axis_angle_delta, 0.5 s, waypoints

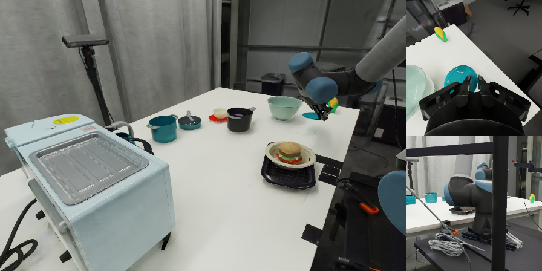R 332 -456 89, -34 -52 -79, -76 64 -9, 17. Camera 290 499 435, 49 -74 -46, -84 -54 -3

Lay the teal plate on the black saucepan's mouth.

position: 2.8 1.5 6.5; rotation: -0.93 -0.36 -0.03 0.8; gripper: 1.4
